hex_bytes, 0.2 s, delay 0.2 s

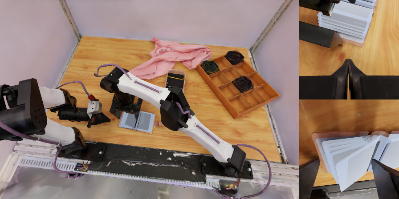R -106 697 312, 10 99 -3, 98 -10 -16, 88. L -194 679 287, 90 42 11, 12 0 -99, 0. Camera 714, 0 86 50, 100 0 0

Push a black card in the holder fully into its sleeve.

80882976E8BC80F81118B800800800800800800FFF
